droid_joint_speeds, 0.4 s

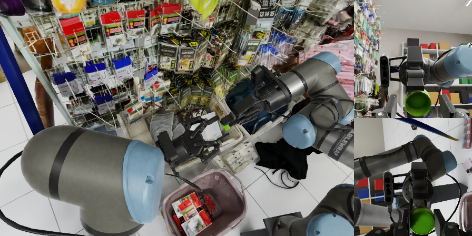R joints -64 -77 -123 -49 152 23, 327 -115 750, -22 87 -45, 11 -44 -89, 32. L joints -112 -125 -122 105 44 -30, 319 -98 743, 21 -86 46, -97 -24 0, 56. Camera 65 124 1239, 51 -17 -84, -17 -98 9

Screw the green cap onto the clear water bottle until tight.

[-0.05, 0.02, 0.04, -0.16, 0.02, -0.11, 1.00, 0.06, -0.01, -0.05, 0.07, -0.04, -0.05, 0.36]
